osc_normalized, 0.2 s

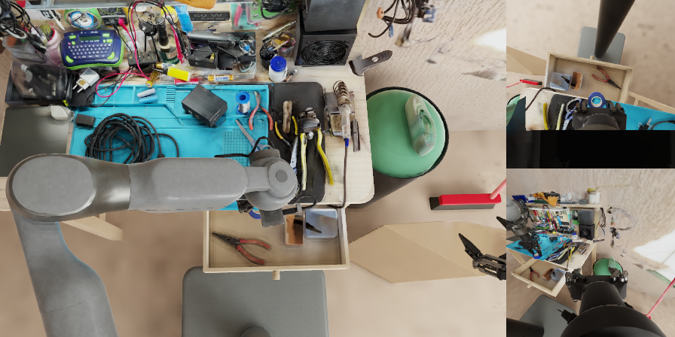R 295 -460 208, 76 30 -58, 37 -93 1, 89. L 379 -11 60, 2 3 -100, -19 98 3, 54. Camera 180 7 1074, 28 -1 -96, -3 -100 0

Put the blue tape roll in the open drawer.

[0.000, 0.000, 0.000, 0.000, 0.000, 0.000, -1.00, -0.212, -0.084, -0.131, -0.033, -0.001, -0.112, 0.71]
